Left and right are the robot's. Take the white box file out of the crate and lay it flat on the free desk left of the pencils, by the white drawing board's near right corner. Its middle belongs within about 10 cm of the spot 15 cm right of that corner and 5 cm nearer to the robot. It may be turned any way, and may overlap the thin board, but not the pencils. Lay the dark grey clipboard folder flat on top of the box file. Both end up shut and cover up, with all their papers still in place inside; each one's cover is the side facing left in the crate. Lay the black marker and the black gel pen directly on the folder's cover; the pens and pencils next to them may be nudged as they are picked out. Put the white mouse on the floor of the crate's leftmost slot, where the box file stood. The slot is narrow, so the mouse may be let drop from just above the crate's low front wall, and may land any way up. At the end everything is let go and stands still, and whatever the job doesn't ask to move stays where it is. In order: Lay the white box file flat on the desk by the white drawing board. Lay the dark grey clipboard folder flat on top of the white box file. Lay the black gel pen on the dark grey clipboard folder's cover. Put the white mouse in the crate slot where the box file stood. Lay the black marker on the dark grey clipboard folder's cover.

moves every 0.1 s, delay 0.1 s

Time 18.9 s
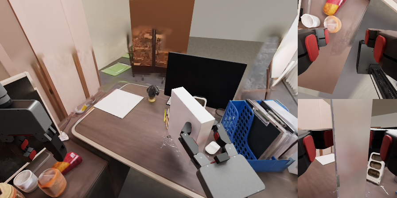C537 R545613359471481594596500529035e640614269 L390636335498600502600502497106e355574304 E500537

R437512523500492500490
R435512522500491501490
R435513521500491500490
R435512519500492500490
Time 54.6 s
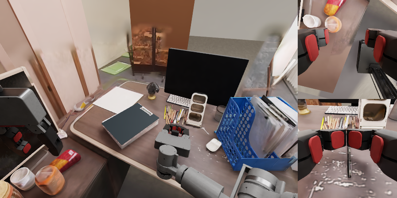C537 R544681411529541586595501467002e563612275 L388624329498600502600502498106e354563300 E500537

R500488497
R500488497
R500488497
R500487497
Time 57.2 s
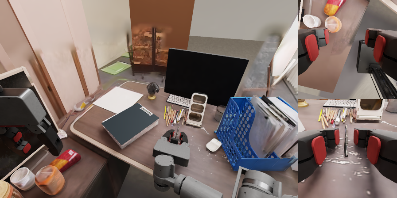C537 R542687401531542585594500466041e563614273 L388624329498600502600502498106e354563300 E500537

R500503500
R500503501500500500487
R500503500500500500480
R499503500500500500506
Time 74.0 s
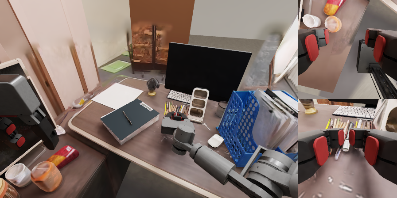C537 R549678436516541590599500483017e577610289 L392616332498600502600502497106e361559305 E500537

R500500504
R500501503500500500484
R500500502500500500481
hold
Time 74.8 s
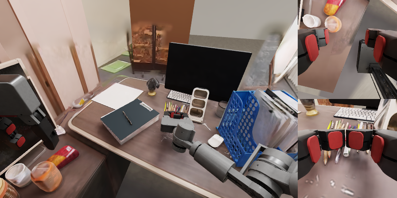C537 R548675437515541590599500483000e577610289 L392616332498600502600502497106e361559305 E500537

R501492498
R500491498
R500488497
R500487497
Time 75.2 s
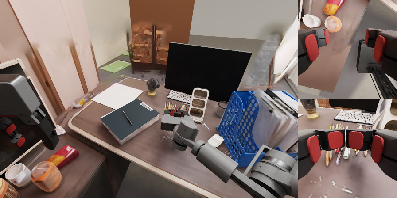C537 R548670436515541590599500483000e580611289 L392616332498600502600502497106e361559305 E500537

R500487497
R500487497e508498504
R500486497e509497505
R501492498
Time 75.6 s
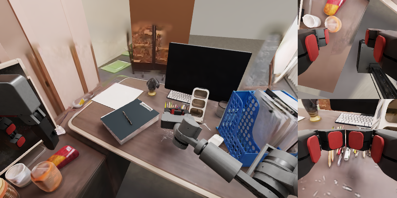C537 R548666434515542589599500483000e583612289 L392616332498600502600502497106e361559305 E500537

R500498499
hold
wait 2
R499504496504501502519
R498508492507502505519
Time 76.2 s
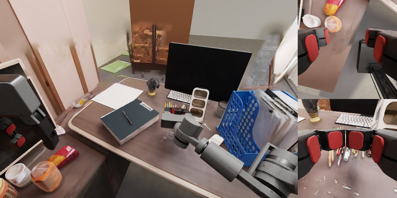C537 R548664434515541590598501483001e584612289 L392616332498600502600502497106e361559305 E500537

R498510490508502505518
R498509491507501504500
R497508492507501504520
R497510491507502505525
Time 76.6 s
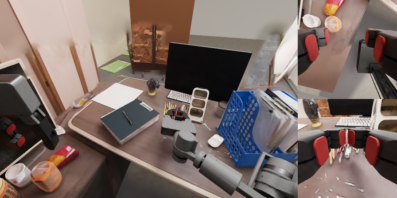C537 R548667431516532594598510480023e583617284 L392616332498600502600502497106e361559305 E500537

R496510490507502505500
R497506493505501504513
R498508497503500502500
R499512499502500501506
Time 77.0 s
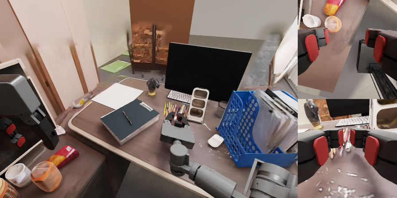C537 R547672427516525595596518479034e579618281 L392616332498600502600502497106e361559305 E500537

R498509499501500500505
R499508501
R499510503501500500514
R501508505500500500494
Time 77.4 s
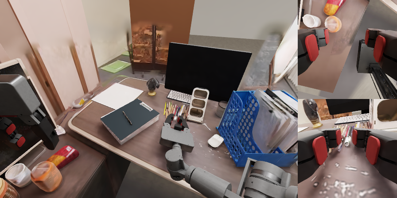C537 R547678427516524596596518479040e573616281 L392616332498600502600502497106e361559305 E500537

R498502507e485485506
R502502509500500501519
R501498511
R502502507e496503499
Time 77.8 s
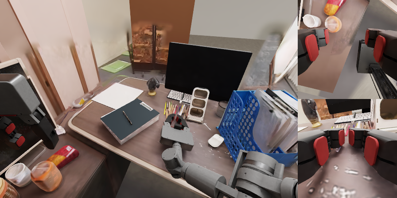C537 R548678430516524596596518480028e568609284 L392616332498600502600502497106e361558305 E500537

R501502504500500499496e496504496
R500502503501500499476
R500503502
R501503502500501500496
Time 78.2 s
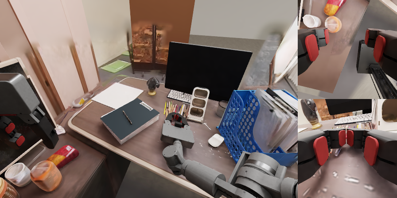C537 R547676434515523596596519481012e565608286 L391615333498600502600502498106e360558306 E500537

R500502502500501500486
R499502501e496505494
Re496505494
R499496497
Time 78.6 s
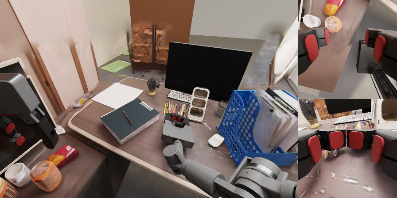C537 R547677435515524596596519480001e565609285 L391615333498600502600502498106e360557306 E500537

R498491494
R498492495
R498489496e511522479
R498487496e515533473
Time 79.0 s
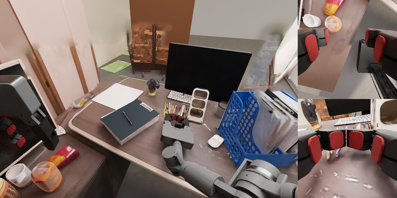C537 R547676432516523596596519480001e566611281 L392617331498600502600502497106e361559305 E500537

R502490493 L500502500
R501494494 L500502500
R499491496
R498489496
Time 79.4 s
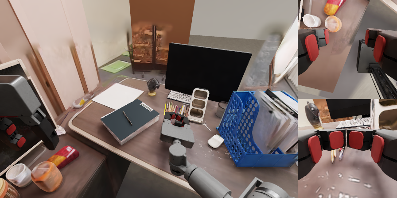C537 R547671430516523596596518480001e570620273 L392617331498600502600502497106e361559305 E500537

R499488496e510508496
R499488495e512507499
R499488495
R500493498
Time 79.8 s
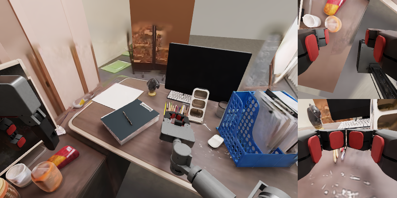C537 R546667427516524596596519480001e573623271 L392617331498600502600502497106e361559305 E500537

hold
hold
hold
hold
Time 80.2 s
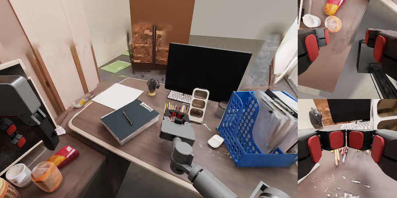C537 R546664428516523596596519480001e573624269 L392617332498600502600502497106e361559305 E500537

R511495475498506500522
R522491450495511499522
R526494441493514499540
R528495441492515500517e493503482
R532497442492516499528e494499491
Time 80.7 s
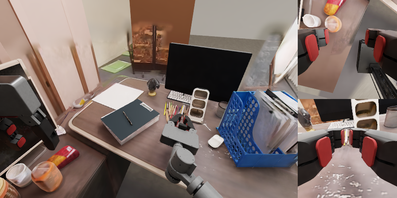C537 R556662408531531590592515463040e569626260 L392617332498600502600502497106e361559305 E500537

R535500444492516499527
R539502446491518499525
R541504447491519499528e487490505
R543505446490519499526e493491512
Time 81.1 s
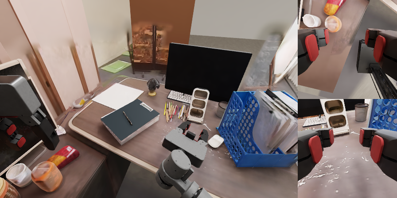C537 R571663384553540575579508440086e564625256 L392617332498600502600502497106e361559305 E500537

R544505447490519499519
R524503469495511499506
R506500491499503500500e502498507
Re503499506
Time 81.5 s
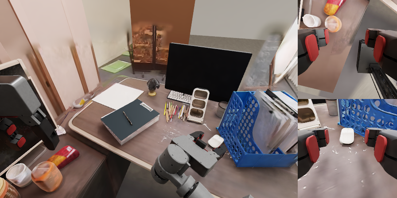C537 R584665367567547558566500425106e562622259 L392617332498600502600502497106e361559305 E500537

hold
hold
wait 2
R504503503500501499500
R507507506501502499500
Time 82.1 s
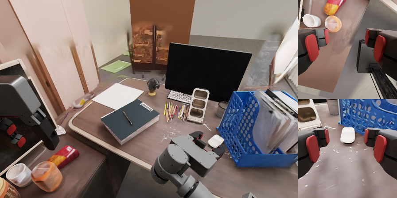C537 R584665368567547558566500425106e563622261 L392617332498600502600502497106e361559305 E500537

R508508508501502499500
R508508508501501499500e511497519
R509508508501501499500e513497521
R508505505
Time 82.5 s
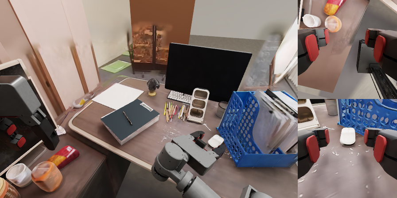C537 R587669371569545557564500423106e565622265 L392617332498600502600502497106e361559305 E500537

R506505505501502499495
R508507506501502498495
R509508508e505494514
R508507508501501499508e506494515
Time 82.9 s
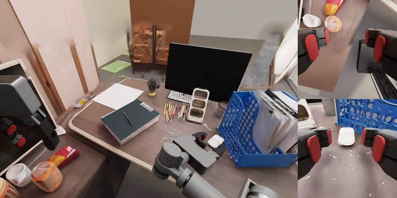C537 R590672373571543556562500422098e566620269 L392617332498600502600502497106e361559305 E500537

R509507508502502499500
R506505505501501499505
R506505505
R507507506501501500500
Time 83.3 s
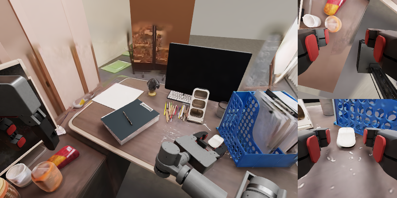C537 R594675375572541556561500421095e567618273 L392617332498600502600502497106e361559305 E500537

R508508507501501500508e502492512
R505504505e504494511
R506504505
R509507506500501500505
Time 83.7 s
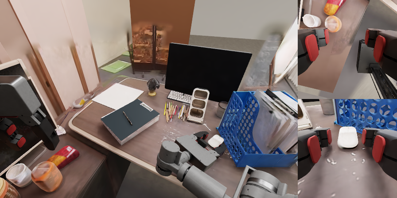C537 R596677378573541556561500420098e568617276 L392617332498600502600502497106e361559305 E500537

R507506505
R503502503500500500489
R502501502500500500489
R502501501500500500489
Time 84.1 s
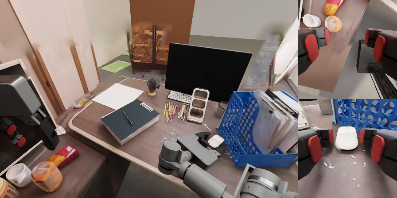C537 R598679380573540555560500420081e569616277 L392617332498600502600502497106e361559305 E500537

R501501501500500500489
R501500501500500500489e503497505
R500499501500500500489e504497506
R500499501500500500489
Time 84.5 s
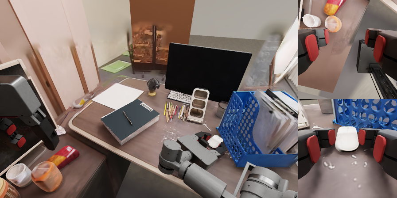C537 R599680380573541555560500420052e569616278 L392617332498600502600502497106e361559305 E500537

R500500500500500500489
R497495498500500500489
R496489497500500500489
R495487496500500500489
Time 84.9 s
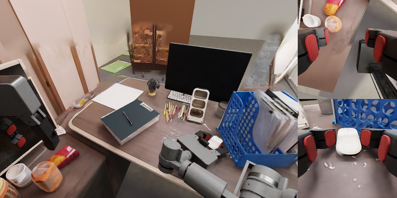C537 R598679380573541555560500420035e570616279 L392617332498600502600502497106e361559305 E500537

R495487496500500500489
R495487495500500500495
R497492497500500500495
R497492498500500500495e504496507
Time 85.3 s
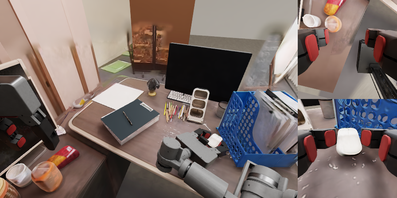C537 R596673379573540555560501420034e570616278 L392617332498600502600502497106e361559305 E500537

R495489497500500499505e504495507
R495488495
R495486496
R495487496
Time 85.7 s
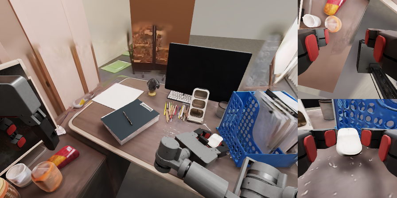C537 R595670376573540555560500420034e570615280 L392617332498600502600502497106e361559305 E500537

R495488496
R496490497
R498494498
R499498500e504498504
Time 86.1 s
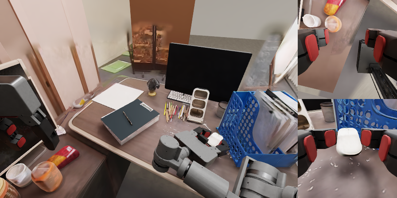C537 R593665375573540555560500420034e570615280 L392617332498600502600502497106e361559305 E500537

Re504498504
hold
hold
hold
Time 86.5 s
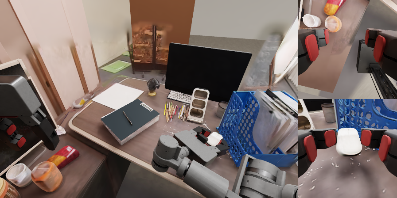C537 R592665375573540555560500420034e573616280 L392617332498600502600502497106e361559305 E500537

R504493482501492500500
R507486465502484499500
R513486454501481497500e578536477
R512486455502481498500
R512485457502481498500
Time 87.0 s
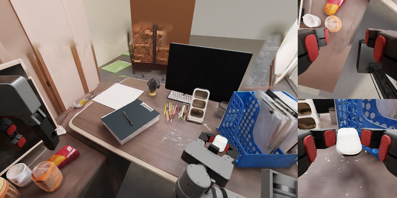C537 R594659362559537571576502435033e594626275 L392617332498600502600502497106e361559305 E500537

R511485458502481498500
R511485459502481498500
R510484459503481498500e524457545
R514482463506483495500
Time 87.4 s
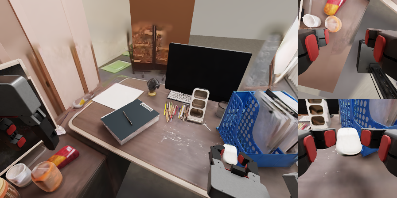C537 R598653344538533586591502459033e617623275 L392617332498600502600502497106e360559304 E500537

R508487479501489499500
R508488478499488500500
R518485479500486499500 L500503500
R528487481500486498500 L500506499
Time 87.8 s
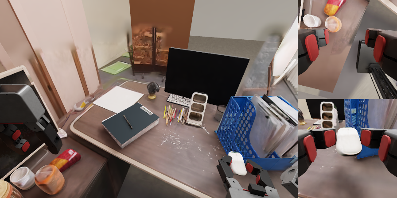C537 R598653333520529594598502479033e623614278 L388621330498600502600502498106e355561301 E500537

R537490496500488498500 L500506499
R544493507501490499500e572447492 L500508499
R541496515501493499500e566445491 L500509500
R535498519500494499500 L500508500
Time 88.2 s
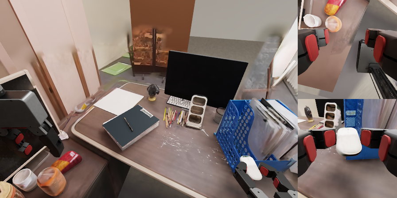C536 R617656333506529596600501493033e647602278 L392627333498600502600502497106e357566304 E500537

R523500524499497499500 L500506500
R513501527 L500503500
R505503530498499499500
R502503531e507470509
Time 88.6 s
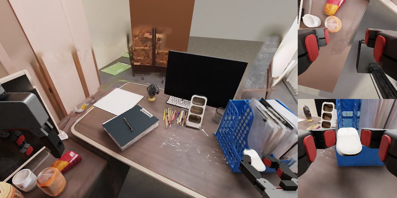C536 R623656343502530595600500498033e658586280 L392628333498600502600502497106e357567304 E500537

R501503530498500500500
R501503531498500500500
R502502532498500500500
R502503531498500500500
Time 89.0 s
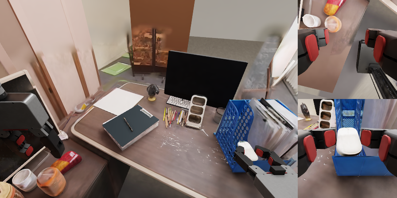C536 R623658356501532595600500499033e659575283 L392628333498600502600502497106e357568304 E500537

R502501518
R502500505
hold
hold
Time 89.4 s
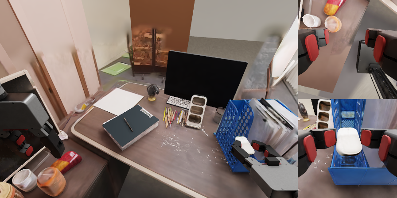C536 R624658362501533594600500499033e659570285 L392628333498600502600502497106e357568304 E500537

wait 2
R501499500500501500516
R500499500500501500516
R500499501500500500540
R500500500500500499535
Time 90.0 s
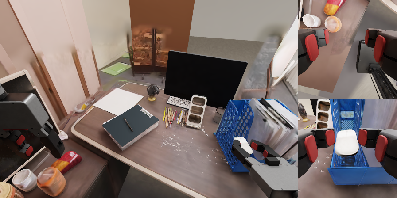C536 R625658362502533594600500498049e659570285 L392628333498600502600502497106e357568304 E500537

R500500499500500500528
R500498499500500500507
R500498498e496498505
R500498497500500500505e495499506
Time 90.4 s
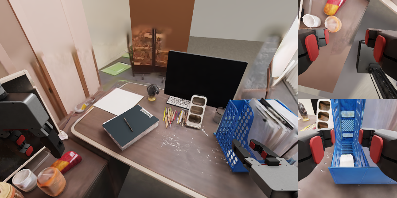C536 R624658362502533594600500498082e659571285 L392628333498600502600502497106e357568304 E500537

R499497484501500500500
R498494471503500500500
R497494461504500500514
R498493457505500500500
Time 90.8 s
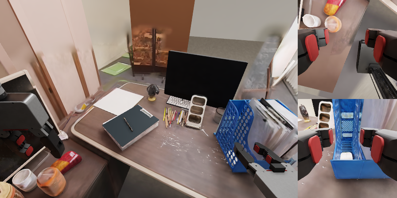C536 R624656354502530595600500498082e658577284 L392628333498600502600502497106e357568304 E500537

R493492458505500500500
R488490460505501500507e494544475
R477486468506502500492e489546472
R470482474506503500505
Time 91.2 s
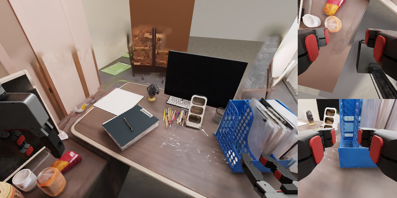C536 R620652337503523597600499497074e654595276 L392628333498600502600502497106e357568304 E500537

R463478485507504500500
R458477493507505501491e472541475
R462476509505505501496e481526479
R469476523504505500500
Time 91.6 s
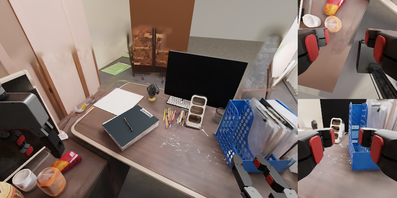C536 R604644332508514599600499492073e643612270 L392628333498600502600502497106e357568304 E500537

R475476538503505500494
R480476549502506500510e460489549
R482474555502506499490e469483542
R481475555502506499500e485487523
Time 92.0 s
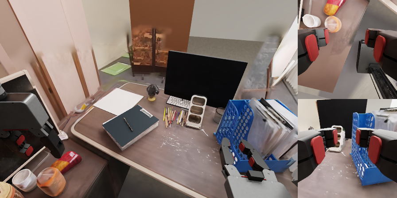C536 R594634349517510598599500483047e630613280 L392628333498600502600502497106e357568304 E500537

R482476555502506500515e489491513
R483476556502506500491
R490485533501504500507
R497496507500501500506
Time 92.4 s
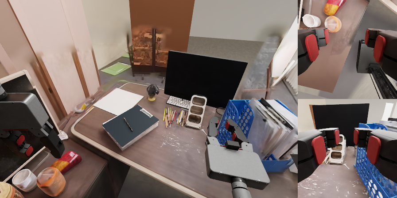C536 R587623371525506597597501475051e624608288 L392628333498600502600502497106e357568304 E500537

hold
R500501500500500500509
hold
hold
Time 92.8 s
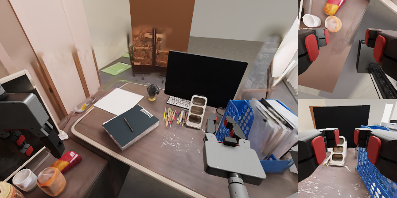C536 R587623372525506597597501475043e622608289 L392628333498600502600502497106e357568304 E500537

R500500500500500500510
hold
hold
R500500500500500500514
